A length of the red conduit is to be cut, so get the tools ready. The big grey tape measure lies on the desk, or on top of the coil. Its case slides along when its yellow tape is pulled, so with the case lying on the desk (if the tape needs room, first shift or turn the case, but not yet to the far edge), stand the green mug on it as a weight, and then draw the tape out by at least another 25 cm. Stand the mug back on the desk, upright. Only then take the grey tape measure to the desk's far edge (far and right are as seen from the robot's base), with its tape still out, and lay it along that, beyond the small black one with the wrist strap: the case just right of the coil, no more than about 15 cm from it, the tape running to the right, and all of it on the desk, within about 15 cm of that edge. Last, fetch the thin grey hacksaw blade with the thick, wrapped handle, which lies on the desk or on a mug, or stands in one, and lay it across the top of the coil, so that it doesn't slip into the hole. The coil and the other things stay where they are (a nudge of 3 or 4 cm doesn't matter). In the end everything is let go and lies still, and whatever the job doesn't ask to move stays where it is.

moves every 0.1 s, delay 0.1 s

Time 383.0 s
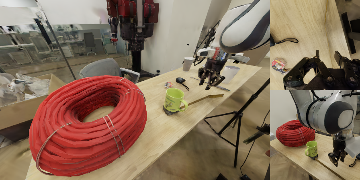C535 R597576360504600502515501401042e610423286

R465483487500505502500
R464482487499504501500
R458481486499504502500
R467483488500504501500
R465483489500505502500
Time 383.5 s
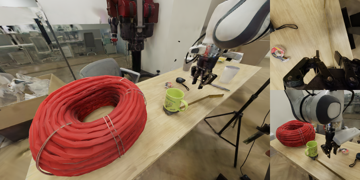C535 R582571356503600501515501401042e606421282

R463483490500505502500
R458482489499505502500
R467484492499504501500
R464484492499504501500
R462483492500504501500
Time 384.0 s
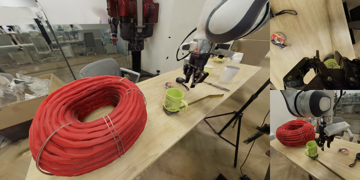C535 R570567354503600501515500401042e603420279

R457482491500505502500
R466485492500504502500
R467485492499504502500
R470487493499504501500
R470487494499505501500
